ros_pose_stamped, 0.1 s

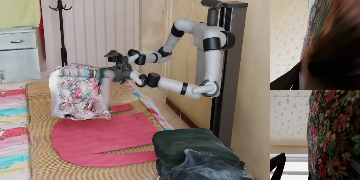R 583 -92 362, 96 28 2, 2 0 -100, 88. L 604 22 354, 81 -59 -1, 0 1 -100, 36. Camera 1014 1651 910, -30 -88 -36, -95 33 0
right_pose: {position: {x: 0.5828, y: -0.0918, z: 0.3621}, orientation: {x: -0.563, y: 0.419, z: -0.430, w: 0.568}}
right_gripper: {position: 0.0883}
left_pose: {position: {x: 0.6036, y: 0.0215, z: 0.3541}, orientation: {x: -0.319, y: 0.634, z: -0.628, w: 0.319}}
left_gripper: {position: 0.0361}

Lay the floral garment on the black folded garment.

right_pose: {position: {x: 0.5802, y: -0.0936, z: 0.3612}, orientation: {x: -0.564, y: 0.421, z: -0.429, w: 0.566}}
right_gripper: {position: 0.0900}
left_pose: {position: {x: 0.6048, y: 0.0236, z: 0.3558}, orientation: {x: -0.317, y: 0.631, z: -0.631, w: 0.322}}
left_gripper: {position: 0.0000}
